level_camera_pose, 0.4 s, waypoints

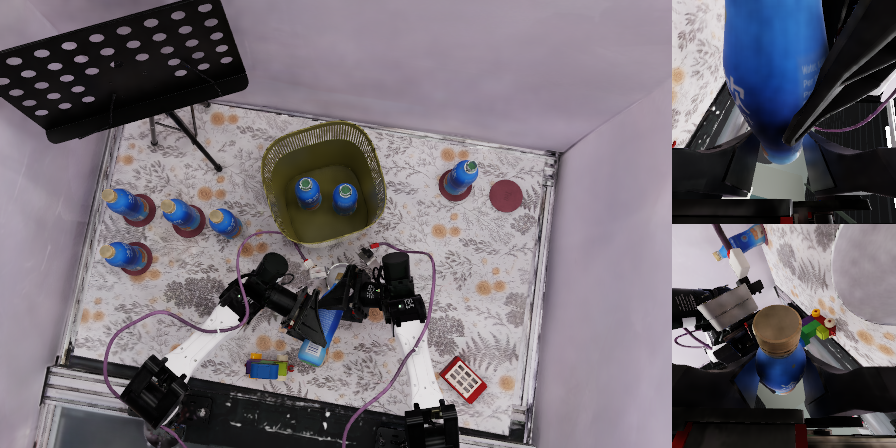R -22 1374 4, -90 44 7, 39 85 -35, 52. L -36 1353 -68, 86 20 -48, 28 -95 11, 52. Camera 1547, 0 99 14, 100 0 0
R494844251410544507539585465052 L491838233586520452528405511052

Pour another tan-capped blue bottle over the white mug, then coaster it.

R494845250410544507539585465012 L491838233585520452528405510012
